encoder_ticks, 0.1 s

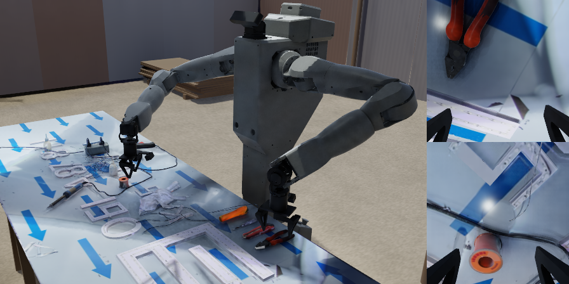R joints -62 -52 84 91 19 2 75, 576 -249 83, -1 -1 -100, 72 69 -1, 71. L joints 54 92 -86 -111 -37 -36 51, 372 499 99, -1 0 -100, -42 91 0, 90. Torso joints -71. Base. Head 0 54. Camera 1240 1435 877, -51 -79 -34, -84 55 0
1343,1457,3002,3089,2267,2076,2900,71,2657,3093,1073,787,1632,1641,2634,90,-71,0,0,2048,2048,2661

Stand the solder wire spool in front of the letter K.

1343,1451,2998,3072,2260,2087,2895,72,2657,3093,1073,787,1632,1641,2634,90,-71,0,0,2048,2048,2661
